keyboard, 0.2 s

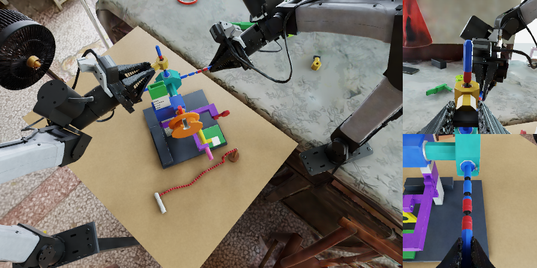R 20 546 405, -81 49 -31, -35 2 94, 8. L -130 462 338, 81 -9 58, 58 -3 -81, 21. Camera 709, -2 93 37, 100 2 0

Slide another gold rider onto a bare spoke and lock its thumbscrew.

R> f1 x3 L> d1 x12
